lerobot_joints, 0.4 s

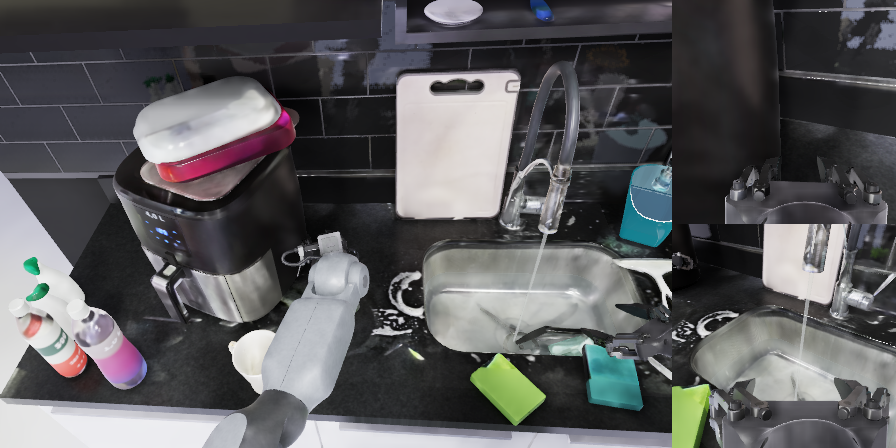R joints 36 -20 -100 129 72 -9 10, 430 -329 122, 80 23 -56, 27 -96 0, 89. L joints 3 -76 34 -51 -67 18 -33, 831 99 79, 89 0 -46, -1 -100 -2, 42. Camera 72 189 899, 68 -12 -72, -26 -96 -8
{"right_j1.pos": 35.5, "right_j2.pos": -20.0, "right_j3.pos": -100.3, "right_j4.pos": 128.5, "right_j5.pos": 71.6, "right_j6.pos": -9.0, "right_j7.pos": 10.2, "right_grip.pos": 100, "left_j1.pos": 3.2, "left_j2.pos": -75.8, "left_j3.pos": 34.2, "left_j4.pos": -50.9, "left_j5.pos": -66.7, "left_j6.pos": 18.2, "left_j7.pos": -33.1, "left_grip.pos": 47}

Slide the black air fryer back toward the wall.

{"right_j1.pos": 35.5, "right_j2.pos": -20.0, "right_j3.pos": -100.3, "right_j4.pos": 128.5, "right_j5.pos": 71.6, "right_j6.pos": -9.0, "right_j7.pos": 10.2, "right_grip.pos": 100, "left_j1.pos": 0.1, "left_j2.pos": -77.6, "left_j3.pos": 34.0, "left_j4.pos": -40.7, "left_j5.pos": -67.1, "left_j6.pos": 16.2, "left_j7.pos": -33.5, "left_grip.pos": 51}
